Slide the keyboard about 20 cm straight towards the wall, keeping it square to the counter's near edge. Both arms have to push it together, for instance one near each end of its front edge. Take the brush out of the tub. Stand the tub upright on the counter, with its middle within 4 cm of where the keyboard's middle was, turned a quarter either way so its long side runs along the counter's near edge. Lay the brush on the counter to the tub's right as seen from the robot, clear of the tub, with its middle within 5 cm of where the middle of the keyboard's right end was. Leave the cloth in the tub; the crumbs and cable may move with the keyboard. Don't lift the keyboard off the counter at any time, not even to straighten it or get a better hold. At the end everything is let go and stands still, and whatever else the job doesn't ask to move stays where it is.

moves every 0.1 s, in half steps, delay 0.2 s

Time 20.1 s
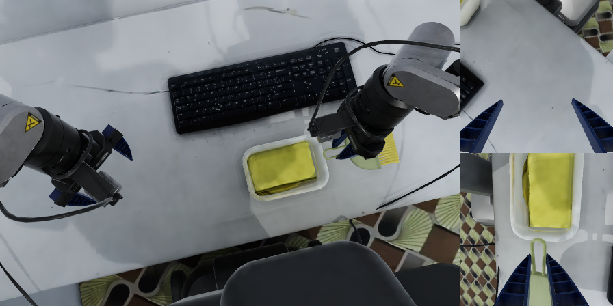C581 R564708281481592467475528593020e622624264 L445694265527594480439500420102e403617219

R536580511494504498490
R513576500
R504564499e488516513
R498546499e488506511
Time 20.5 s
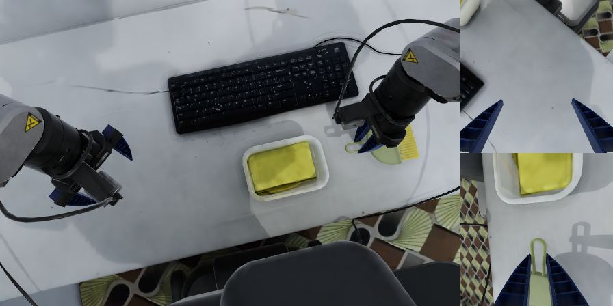C581 R577719285482590460478536591020e622629264 L445694265527594480439500420102e403617219

R501532502
R499514504502500501514
R499502502502502501512
R499498502501500498510
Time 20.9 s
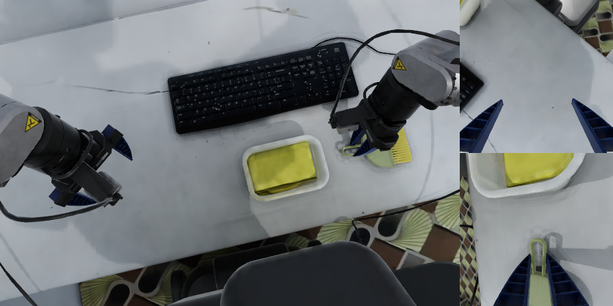C581 R577727284482590460479536591021e620632266 L445694265527594480439500420102e403617219

hold
R499500504
hold
hold
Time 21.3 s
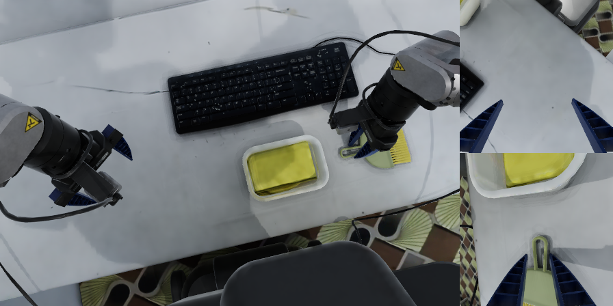C581 R577727284482590460479536591031e620632266 L445694265527594480439500420102e403617219

hold
hold
hold
R503480505
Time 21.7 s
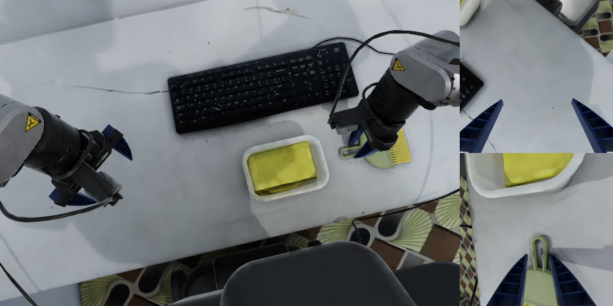C581 R577727285482590460479536591031e620631266 L445694265527594480439500420102e403617219

R505462510
R516440517501500502540
R525426520501500502540
R537414524502502501540
R539410524502500501537
